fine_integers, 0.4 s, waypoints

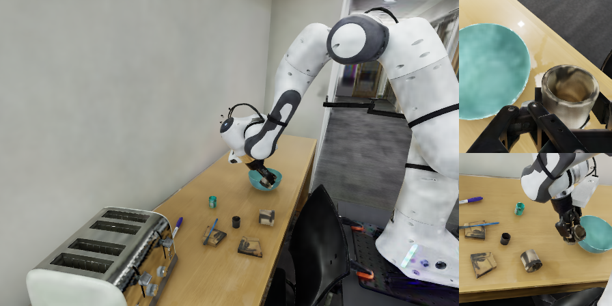R 474 -219 122, -36 -52 -77, -75 65 -9, 55. Camera 240 706 607, 39 -85 -37, -90 -43 2
47351,-21903,12218,10109,-23025,4747,5538

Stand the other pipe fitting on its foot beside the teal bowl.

48466,-22147,8673,9929,-19453,5849,1572
